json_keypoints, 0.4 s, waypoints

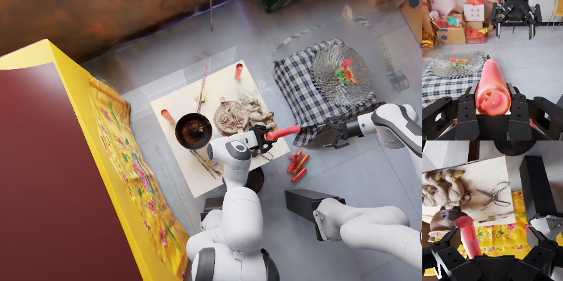R 390 -218 235, -10 78 -62, -99 -12 1, 85. L 411 17 254, 17 -88 -44, -98 -19 2, 35. Camera 287 298 1285, 13 0 -99, -10 -100 -1
{"right": {"points": [402.6, -310.7, 309.8, 442.4, -211.1, 234.6, 338.3, -224.2, 235.5]}, "left": {"points": [390.6, 122.6, 306.9, 383.5, 11.6, 254.2, 437.6, 22.3, 253.2]}}

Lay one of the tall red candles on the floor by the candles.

{"right": {"points": [430.5, -307.1, 274.8, 463.7, -195.1, 215.6, 360.4, -213.6, 215.7]}, "left": {"points": [358.8, 93.4, 291.9, 368.1, -14.1, 238.5, 387.8, -10.6, 238.6]}}
